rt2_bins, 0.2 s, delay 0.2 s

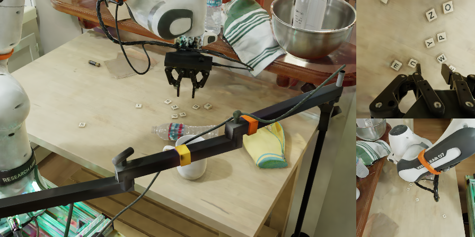R 549 -135 58, -3 3 -100, -49 87 4, 44. Camera -375 -796 811, 64 48 -60, 60 -80 0

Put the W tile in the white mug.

0 122 136 124 129 128 156 129
